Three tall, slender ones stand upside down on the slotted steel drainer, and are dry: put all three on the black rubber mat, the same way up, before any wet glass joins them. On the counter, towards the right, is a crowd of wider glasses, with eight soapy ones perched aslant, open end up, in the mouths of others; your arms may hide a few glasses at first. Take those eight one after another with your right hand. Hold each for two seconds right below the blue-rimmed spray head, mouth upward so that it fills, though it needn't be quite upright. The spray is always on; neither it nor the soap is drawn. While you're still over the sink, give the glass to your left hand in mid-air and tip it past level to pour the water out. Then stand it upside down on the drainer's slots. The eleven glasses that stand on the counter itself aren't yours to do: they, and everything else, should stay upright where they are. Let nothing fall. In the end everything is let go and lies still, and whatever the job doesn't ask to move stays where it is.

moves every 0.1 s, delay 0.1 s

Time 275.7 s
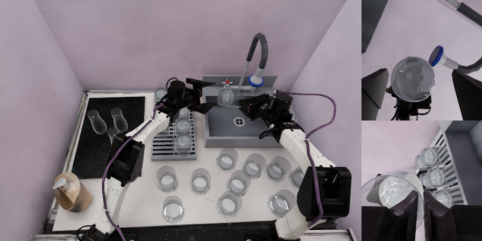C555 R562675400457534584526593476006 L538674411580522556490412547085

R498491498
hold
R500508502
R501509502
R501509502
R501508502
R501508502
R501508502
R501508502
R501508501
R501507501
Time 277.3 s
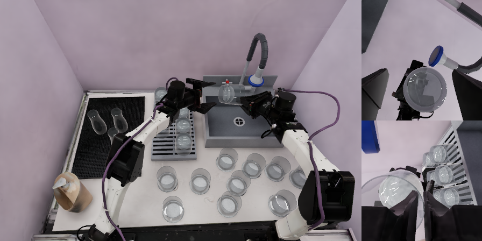C555 R561670399456530584525595480006 L538674411580522556490412547085

R500502499
R499502499
R499502499
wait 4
L504498498
L509496496501500499500
L517491492502499497500
L522489490502499496500
L525486489502498495500
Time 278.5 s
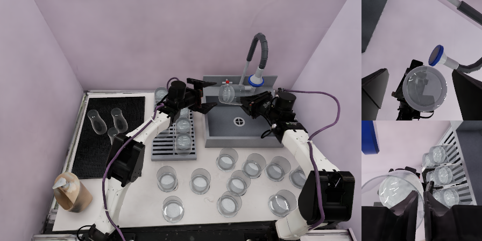C555 R561670399456530585525595479006 L540673410580521556490412547085

L517488493502498495500
L511487497502497496500
L509488498501498497500
L510489497
L511488496
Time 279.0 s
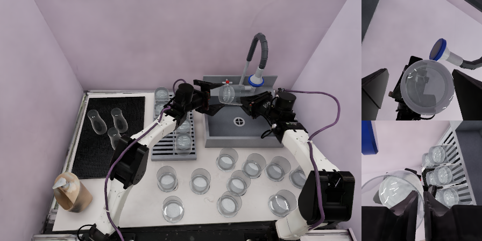C555 R561670399456531584525594479006 L546670406580518557488412545085

L510493497499499500500
L507498499
L506500499496498503500
L506505499495498505500
L505509500495498505500
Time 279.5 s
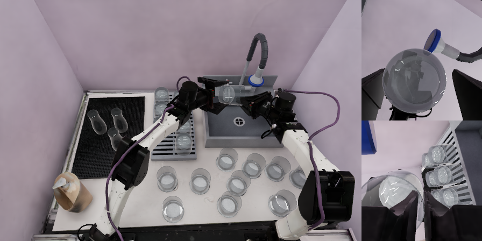C555 R561671399456531584525594479006 L550665404581517556488411544085

L504509500496499504500
L502509501497499503500
L501510502498499502500
L501510503
L501510503
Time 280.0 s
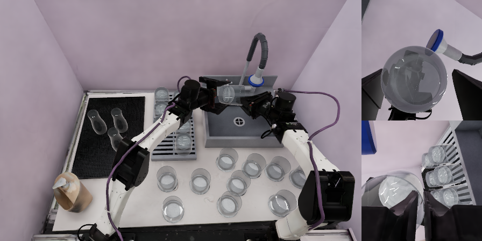C555 R561671399456531584525594479006 L551665404580520556490412547085

L501509502
L500506501
hold
hold
hold
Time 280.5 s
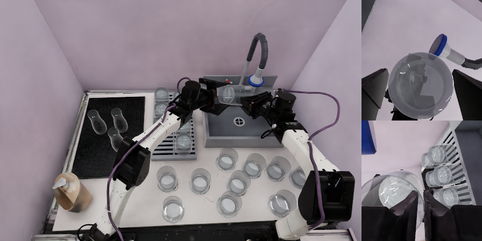C555 R561671399456531584525594479006 L551667404580522557490413548085

L500500499500500500460
L500500499500500500460
L500500499500500500460
L500500499500500500460
L500500499500500500460
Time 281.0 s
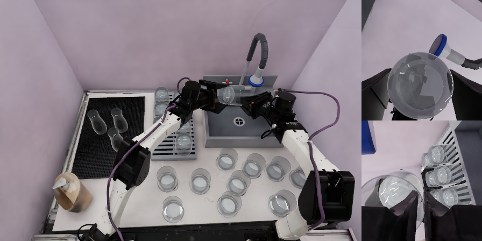C555 R561671399456531584525594479006 L551667404579522557490412547071

L500500499500500500460
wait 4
R500499500501500500540
R500499500501500500540
R500499500500500500540
R500503498498500501512 L500488501502500498490
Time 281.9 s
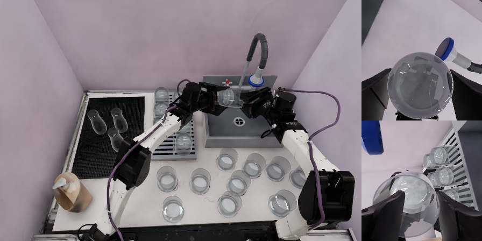C555 R561669399456529585525595481045 L551671404579525556493413550071

R500504498498500501507 L499486501503500497490
R500504498 L500485501503500497490
R500504498 L500485501503500497490
R500505498 L500485501503500497490
R500505499 L500485501503500497490
R500504499 L500485501503500497490
R500504499 L500486501503500497490
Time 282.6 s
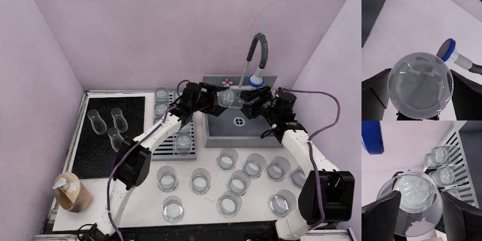C555 R561669399456528585524595481054 L551671404579526556493414550071

R503506497497500499500 L500488501502500497490
R505509494496500499500 L500492500
R514509486495501499500 L500496499
R524507478494501499500
R532496472496501498500
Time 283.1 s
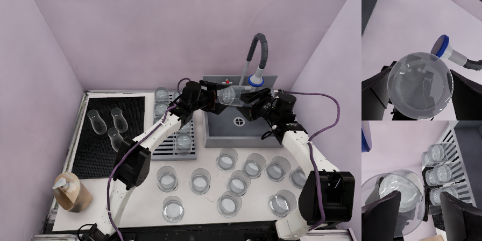C555 R562672397456532584524594477054 L551668404579523557491412547071

R533485469
R524484473500498498500
R519482475501497498500 L500501500502500502490
R518481477501496498500 L500502500503500504490
R516484481500496498500 L500502501504499504490
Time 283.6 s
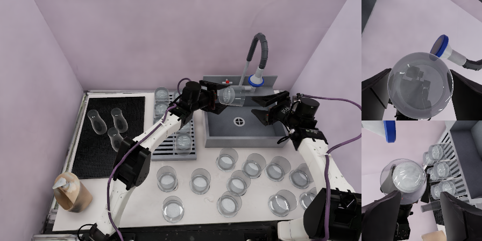C555 R574664388458531585523595477054 L551668404579522557491413548071

R513482485501497498532 L500505502508498510490
R508479488503497498532 L499508503512497515490
R504481493503497498522 L499512504516496520490
R503484496504498497500 L499516504517496524490
R502487499503498497500 L498521503516496526490
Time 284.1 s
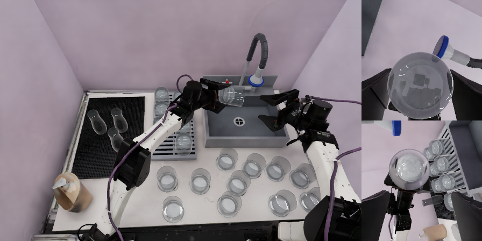C555 R579661383456531584522595476085 L551668405576523561499407537071

R502489500503498497500 L496522504516495528490
R502489500503499497500 L494524505516495529490
R503489501503499497500 L492526505515495530490
R502491501503499497500 L490525505515496531490
R502495501 L489525505514497531490
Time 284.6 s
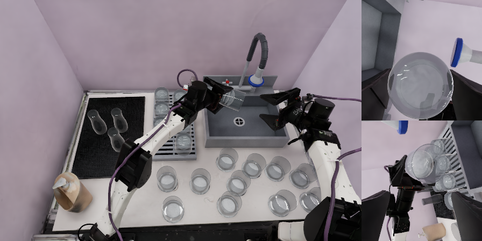C555 R579659382456530584524595478085 L551671406566529569523404517071

L488525504514497532490
R500502500 L487526504513497532490
R500502501 L482525503512498532490
L479523501512499533490
L467513497511501531490
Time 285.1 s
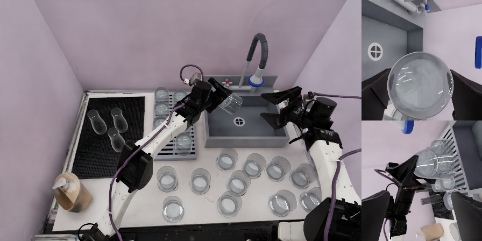C555 R579658382455530584525595480085 L548675407556534576551414501071

L457502493511502528490
L456495490510503524490
L452484486511504521490
L448477489513505519490
L447482488512506518490
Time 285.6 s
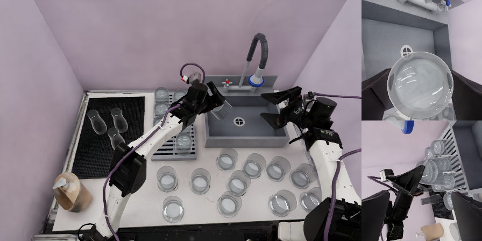C555 R579658382455530584525595480085 L538676403550539577572431489071

L449486486512507518490
L452489483513509518490
L458494481512509517490
L459496478511510517490
L459497478511509516490
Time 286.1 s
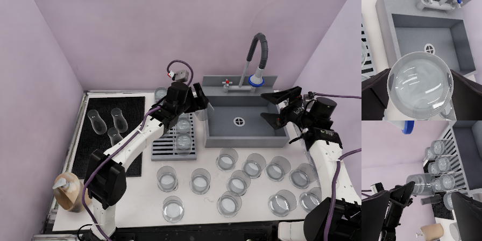C555 R579658382455530584525595480085 L519670397548538579582448476071

L457500476511509516490
L466501482509507513490
L467504481508506513490
L467507480508506513490
L462514474508507515490
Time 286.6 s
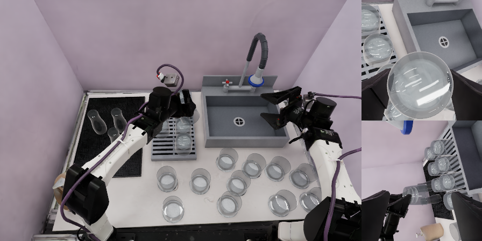C555 R579658383455530584525595479085 L506667389549536580586462464071

L467513479506505513490
L468511480507505512490
L469513479507505512490
L465522473506506514490
L470521478504505512490
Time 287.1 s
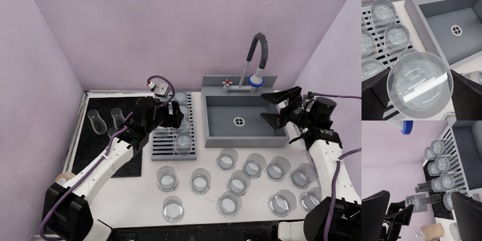C555 R579658383455530584525595479085 L494669380548535580587476458071

L474524478504506513490
L477529477504507514490
L477537473503507516490
L481542479502506515490
L488540489501505513490
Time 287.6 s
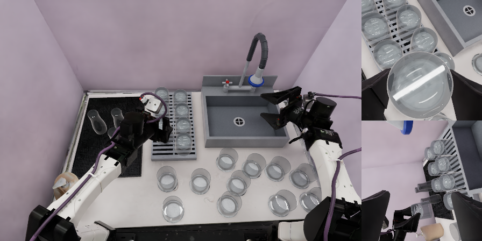C555 R579658383455530584525595479085 L484675370548536580587490452071

L493538497501504510490
L495536499500503509490
L495534499499503508490
L496529499498502507490
L497528501498502506490
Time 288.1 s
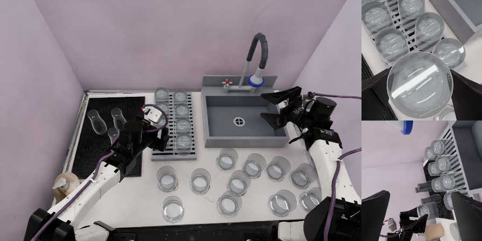C555 R579658383455530584525595479085 L482682368548537579586498449071

L497528502497501505490
L497531502497501505490
L497534502496501505490
L496535502496501505490
L496532501496501505490
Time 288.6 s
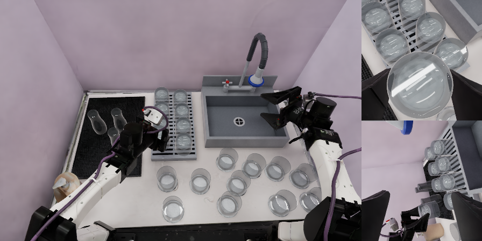C555 R579658383455530584525595479085 L482684369548536580586499448071

L496528501496501504490
L496525500496501504490
L496524500496501504490
L496525499495501504490
L496526499495501505490
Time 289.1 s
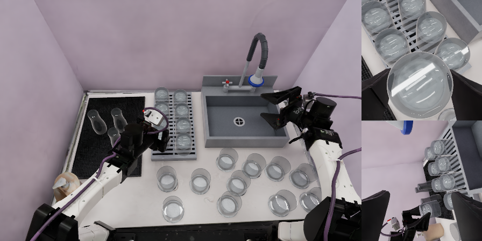C555 R579658383455530584525595479085 L483685369549535580586500448071

L496525498495501504490
L497517498496501503490
L499506499
hold
L501498500
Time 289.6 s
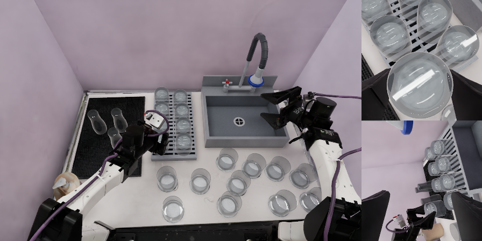C555 R579658383455530584525595479085 L481692369548541578585501448071

L501498500
L500498500
L500498500
L500498500
L500498500
L500498500
L500498500
L500497500
L500497501
L500497501
L501496501
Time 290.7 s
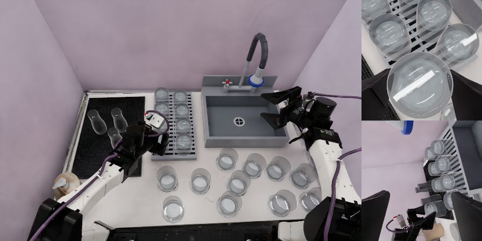C555 R579658383455530584525595479085 L481693368548542577585500447071

L500496501
L500497501
hold
hold
hold
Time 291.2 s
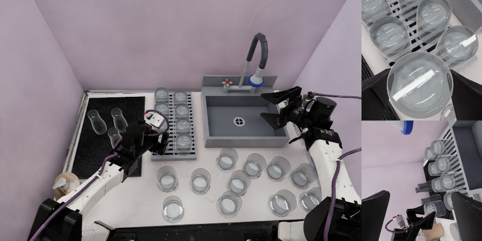C555 R579658383455530584525595479085 L481692369548541578585501447071

hold
L500504502
L500508504
L501519509502500500490
L502530514
L503529513
L501533509501500500490
L501529507
L501525507504500499490
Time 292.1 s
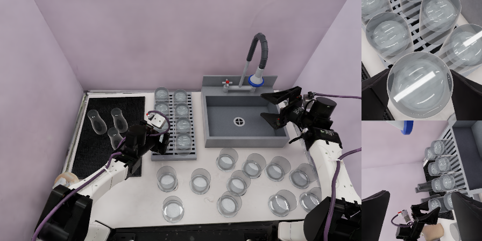C555 R579658383455530584525595479085 L482699373547541578585500448071

L500524506503500499490
L500522503
L499518501
L500517500
L499518499
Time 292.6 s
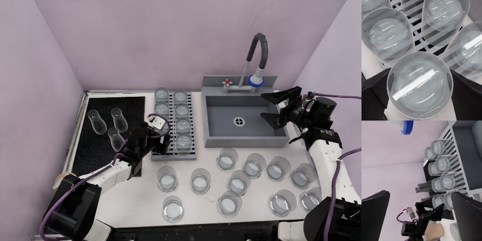C555 R579658383455530584525595479085 L482705376548539579586500448071

L499519498
L499520497
L498519496
L498517496
L498514496
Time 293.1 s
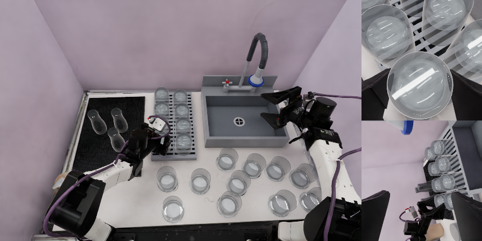C555 R579658383455530584525595479085 L482708376548538579586500448071

L498512496
L498511496
L498512495
L498513495
L498512495
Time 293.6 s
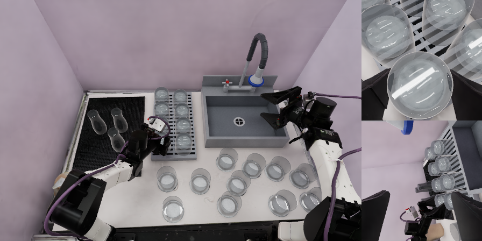C555 R579658383455530584525595479085 L482709376548537579586500448071

L499508497
L499508497
L499508497
L499508497
L499508497
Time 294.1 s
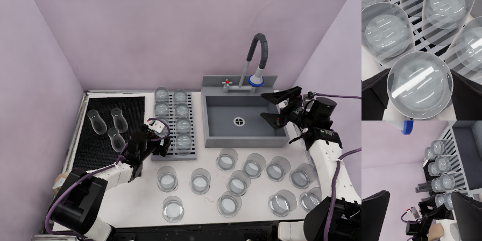C555 R579658383455530584525595479085 L482709376548536580585501448071

L499508496
L499508497
L499507497
L499507497
L499507497
L499507497498500501515
L498507497498500501515
L499507497498500501514
hold
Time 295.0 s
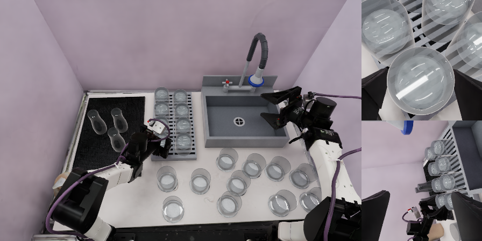C555 R579658383455530584525595479085 L482712375548538579585501448084

L501493502
L501491503
L501491503
L501491503
L501491503
L501485503504500499500
L501479504504500498500
L499461501505500498500
L497447498505500498500
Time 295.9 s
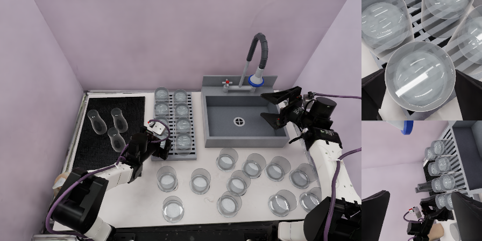C555 R579658383455530584525595479085 L482711374548539579585501448085

L494436492504500498500
L491434487
L490454485
L491475486496500502500
L494498490493500503500
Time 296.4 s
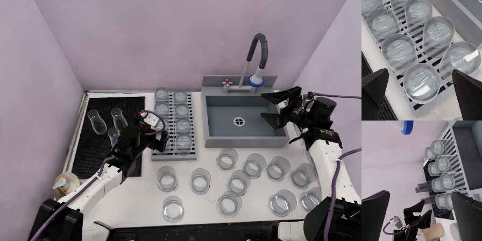C555 R579658383455530584525595479085 L480686372549528582585503448085

L497509494493500503500
L498508498495500502500
L499502500
hold
L500498502
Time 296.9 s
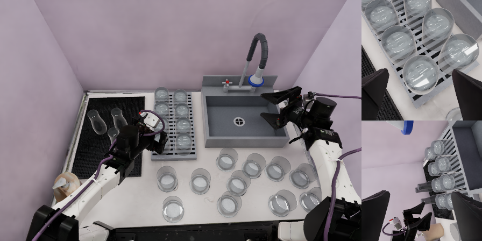C555 R579658383455530584525595479085 L479687370548534581585502448085

L500498502
L500498502
hold
hold
hold
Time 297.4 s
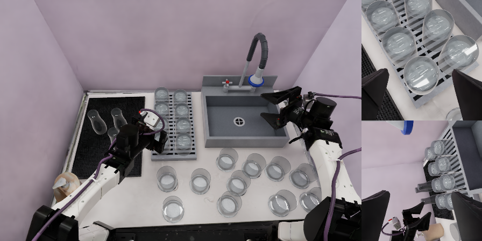C555 R579658383455530584525595479085 L479686370548534581585502448085

hold
hold
hold
hold
hold
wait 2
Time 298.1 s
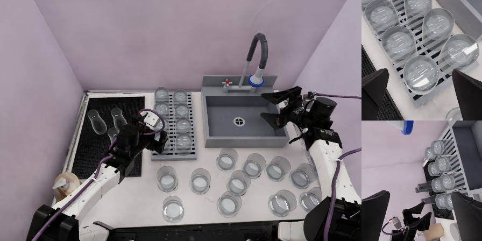C555 R579658383455530584525595479085 L479687370548534581585502448085

hold
hold
hold
hold
hold
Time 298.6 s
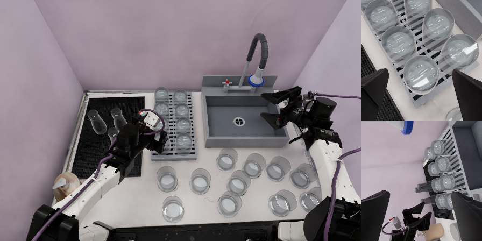C555 R579658383455530584525595479085 L479687370548534581585502448085

hold
hold
hold
hold
hold
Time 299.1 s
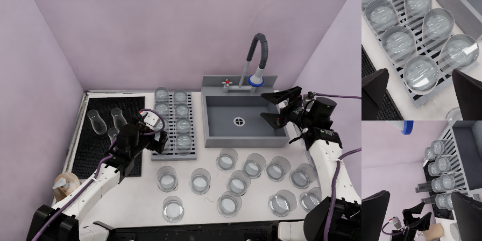C555 R579658383455530584525595479085 L479687370548534581585502448085

done
